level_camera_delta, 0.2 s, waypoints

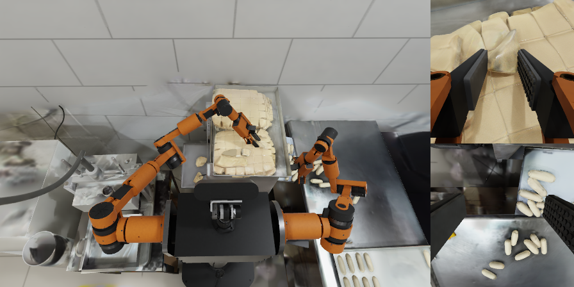R 416 1139 467, -2 100 4, -3 -4 100, 72. L 219 1041 604, 59 79 -17, -27 0 -96, 30. Camera 1492, 1 87 50, 100 -1 0

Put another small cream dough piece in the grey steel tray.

R502500499500500500500 L500495500500500500498
